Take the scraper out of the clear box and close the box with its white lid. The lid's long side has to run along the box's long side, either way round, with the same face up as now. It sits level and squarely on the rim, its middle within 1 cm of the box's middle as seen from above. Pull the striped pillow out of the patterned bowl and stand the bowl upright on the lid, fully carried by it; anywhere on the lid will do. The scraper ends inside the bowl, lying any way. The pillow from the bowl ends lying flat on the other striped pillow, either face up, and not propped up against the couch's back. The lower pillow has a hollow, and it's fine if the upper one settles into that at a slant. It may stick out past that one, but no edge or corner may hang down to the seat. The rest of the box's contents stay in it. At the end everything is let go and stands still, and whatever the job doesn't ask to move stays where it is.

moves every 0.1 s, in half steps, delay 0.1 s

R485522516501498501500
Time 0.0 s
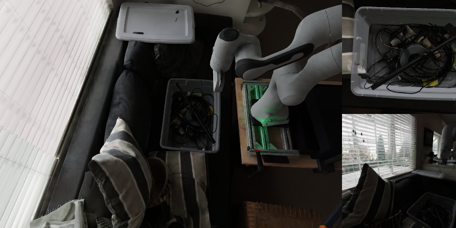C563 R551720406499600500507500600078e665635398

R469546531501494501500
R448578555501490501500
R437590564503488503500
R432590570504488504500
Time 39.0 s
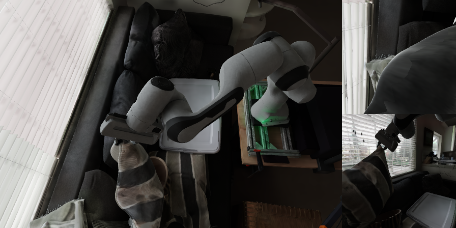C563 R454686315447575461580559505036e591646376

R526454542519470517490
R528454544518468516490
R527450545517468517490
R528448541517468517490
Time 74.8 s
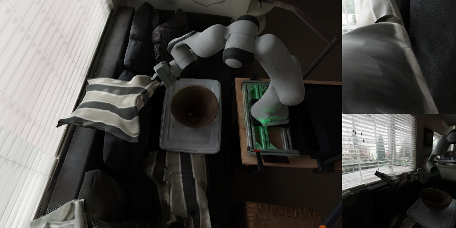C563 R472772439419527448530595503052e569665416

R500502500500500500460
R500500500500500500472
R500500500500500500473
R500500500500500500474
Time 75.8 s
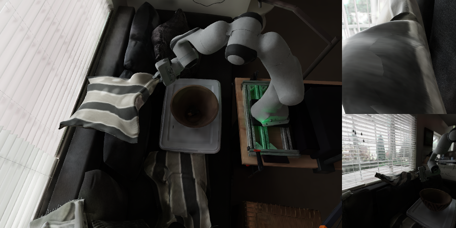C563 R472763439417516447518598502027e572661417

R524398492493496534490
R552406466499494526490
R576418448502490515490
R598432426505488507490
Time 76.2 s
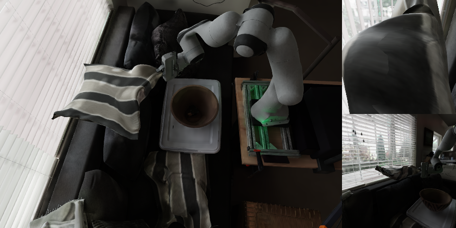C563 R480746436417500444500600501026e581652418

R601434424504488504490
R599450417504488501490
R595460408506488500490
R586476397504488498490
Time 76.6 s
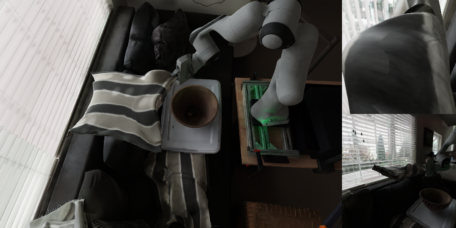C563 R500736420423502436499600505026e599639413

R580486392504488496490
R573498388501488496490
R567504386500488494490
R564510386500490494490
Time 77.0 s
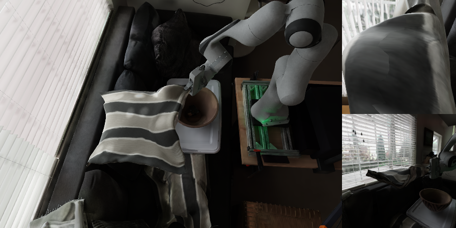C563 R516735397429507430503600507026e614632408

R565514389501492496490
R563520393500494497490
R564532399498494496490
R559546407501496496490
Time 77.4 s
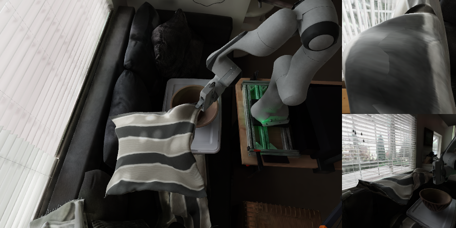C563 R530741375435512425508599509026e620630403

R556552413500498497490
R554562422500500497490
R554566425
R551568428500502500490
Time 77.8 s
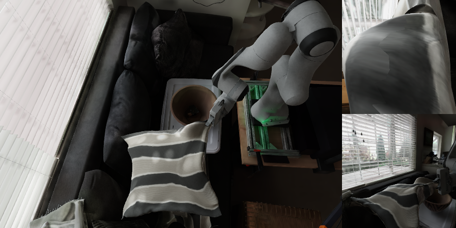C563 R543754357437516424513599511026e612632398

R551568428500502500490
R554568425501502499490
R552566423499502499490
R527536455
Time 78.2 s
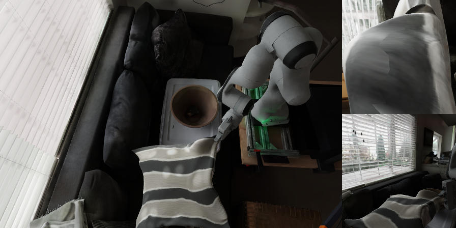C563 R555770343437520425516598513026e596639390

R503506484
R486484506
R495486503
R504494496
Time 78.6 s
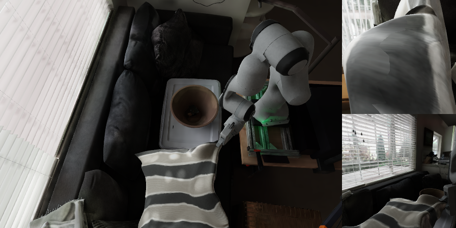C563 R556773340436520425516598512026e591643387

R501494496
R499494499
hold
hold
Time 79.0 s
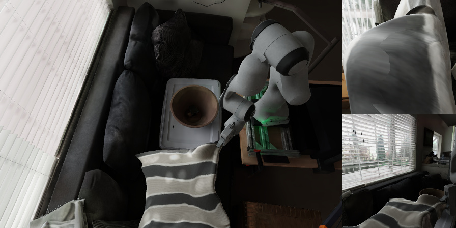C563 R557773339437519425515598511026e590644387

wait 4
R499516499503496500490
R499534499504494498490
R497562497505492494490
R497574497507492493490
R497572495507492495490
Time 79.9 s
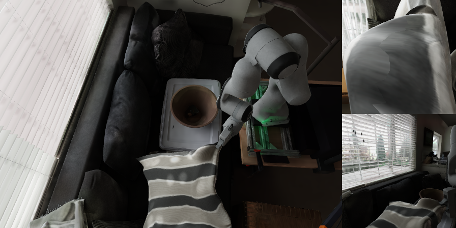C563 R557780339440522423517597515026e584649387

R496564496505492497490e442556507
R499554499503496497490e450552511
R500554503
R499550510503498497490
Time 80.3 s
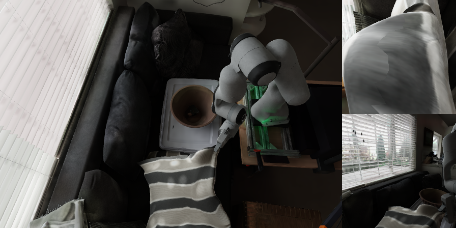C563 R556791339444525421518597517026e573659387

R499548513501496496490
R497550521501496493490
R497550521501498493490
R498554523502498491490
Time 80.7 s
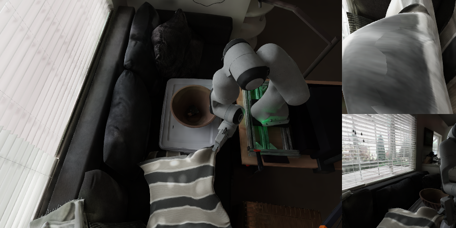C563 R556799342445524420519597516026e567667388

R498554523502498491490
R501538514504498493490
R503526505505498494490
R506516500507498495490
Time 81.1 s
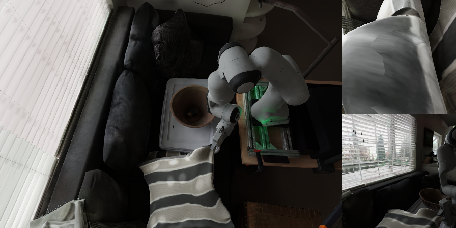C563 R555804345446524419522596515026e563673389

R506516500505498497490
R506516500504500496490e497506503
R506516500504500496490
R506514500
